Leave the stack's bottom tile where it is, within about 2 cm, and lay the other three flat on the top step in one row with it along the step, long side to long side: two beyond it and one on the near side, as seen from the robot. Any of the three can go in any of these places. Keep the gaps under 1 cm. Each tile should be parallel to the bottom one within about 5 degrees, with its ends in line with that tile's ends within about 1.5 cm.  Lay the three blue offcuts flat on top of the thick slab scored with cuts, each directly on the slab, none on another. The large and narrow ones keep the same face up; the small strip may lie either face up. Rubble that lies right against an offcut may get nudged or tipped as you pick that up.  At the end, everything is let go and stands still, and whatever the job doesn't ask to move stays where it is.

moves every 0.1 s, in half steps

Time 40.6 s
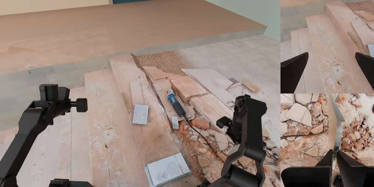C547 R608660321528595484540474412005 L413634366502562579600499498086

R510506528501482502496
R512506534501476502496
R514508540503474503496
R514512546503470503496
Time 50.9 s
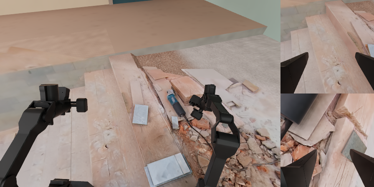C547 R594690397511585551560453565059 L413634366502562579600499498086

R434522481498536530500
R434522481497536528500
R436522477497536528500
R439520475496536527500
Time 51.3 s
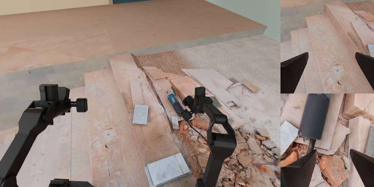C547 R581694393507588546582468548059 L413634366502562579600499498086

R440520474494536525500
R443518474494534525500
R446518474495534522500
R451518475495532519500
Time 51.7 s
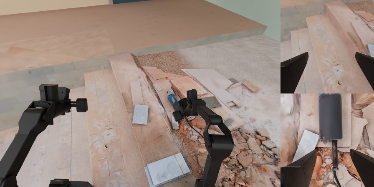C547 R570698388504591541595483527059 L413634366502562579600499498086

R451516475495530519500
R459514474495530517500
R463512476497528515500
R467510478497524513500
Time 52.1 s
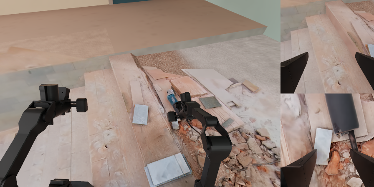C547 R562700383503592538599493509059 L413634366502562579600499498086

R472508481496520511500
R478508482496518508500
R482506487498514507500
R487504490499510506500
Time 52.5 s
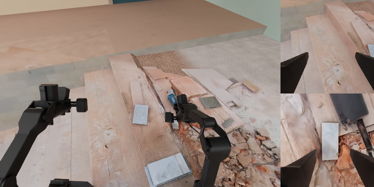C547 R557702379502594535600500496059 L413634366502562579600499498086

R493502495500506503500
R496500498
hold
hold
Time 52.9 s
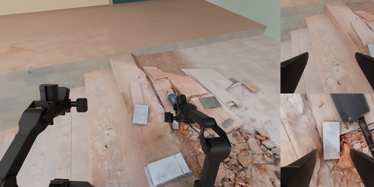C547 R557702379502594535600500494059 L413634366502562579600499498086

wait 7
R500502503
R500506503
R501508504
R500510503
R501510502
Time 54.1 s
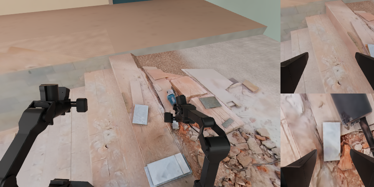C547 R556703380502593535600500494059 L413634366502562579600499498086

R501510502
R500510503
R498510501498498501500
R501510502
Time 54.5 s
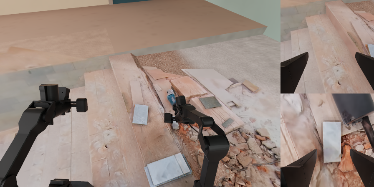C547 R556705380502594535600500494059 L413634366502562579600499498086

R501508502
R500508503
R501508502
R500510503
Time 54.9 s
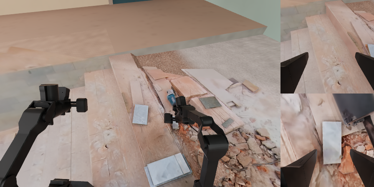C547 R557707380501594535600500495059 L413634366502562579600499498086

R501510504
R501510504
R503510503
R500510503
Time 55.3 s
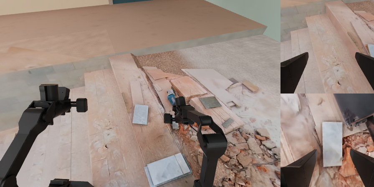C547 R557709381501594535600501494059 L413634366502562579600499498086

R500508503
R500510503
R501508504
R501510502
